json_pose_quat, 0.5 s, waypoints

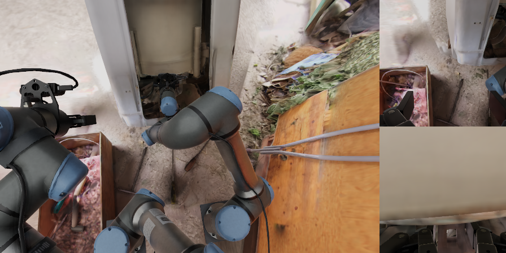R 767 -47 335, 89 -3 -45, -6 -100 -6, 39. L 374 258 672, 47 -4 -88, -4 -100 2, 88. Camera 74 -4 1242, 38 -13 -92, -16 -98 8
{"right": {"position": [0.767, -0.047, 0.335], "rotation": [0.010, -0.850, 0.043, -0.524], "gripper": 0.039}, "left": {"position": [0.374, 0.258, 0.672], "rotation": [0.014, 0.970, -0.018, 0.244], "gripper": 0.088}}

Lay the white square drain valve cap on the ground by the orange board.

{"right": {"position": [0.768, -0.046, 0.333], "rotation": [0.010, -0.851, 0.043, -0.523], "gripper": 0.036}}
